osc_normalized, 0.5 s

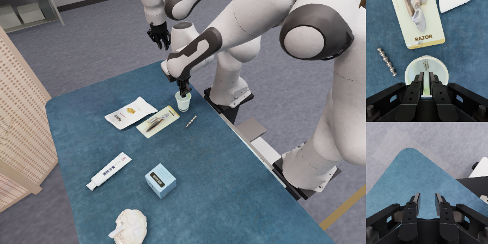R 183 -543 213, -19 -13 -97, -60 80 1, 26. L 215 -301 106, 0 0 -100, -9 -100 0, 10. Camera 581 306 795, -32 -53 -79, -86 52 0

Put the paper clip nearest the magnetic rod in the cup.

[0.000, 0.000, 0.000, 0.000, 0.000, 0.000, 0.40, 0.080, 0.113, 0.343, 0.001, -0.002, 0.004, -0.17]
